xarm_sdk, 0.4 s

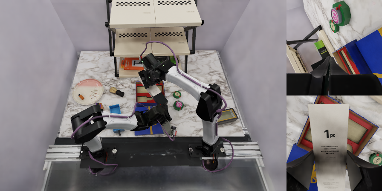R 361 9 148, 45 26 -85, 51 -86 0, 55. L 221 -83 112, 48 -71 -52, -25 46 -85, 0. Camera -179 54 929, 51 -1 -86, -1 -100 0
right.set_servo_cartesian([360.6, 9.4, 148.2, 179.8, -31.3, 30.7])
right.set_gripper_position(565)
left.set_servo_cartesian([220.9, -82.6, 112.3, -121.2, 2.6, -147.3])
left.set_gripper_position(0)

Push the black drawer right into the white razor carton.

right.set_servo_cartesian([357.6, 6.8, 146.3, 179.8, -30.0, 30.9])
right.set_gripper_position(428)
left.set_servo_cartesian([237.4, -71.7, 122.2, -119.8, 2.7, -146.1])
